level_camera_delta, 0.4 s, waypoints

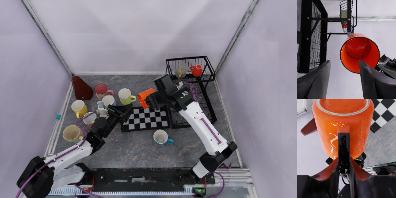R -1 662 405, -34 79 51, 40 61 -68, 16. L -100 737 404, 49 5 87, 4 -100 4, 48. Camera 981, 0 85 53, 100 0 0

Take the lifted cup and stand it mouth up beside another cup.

R500500500500500500484 L534504522502503496510
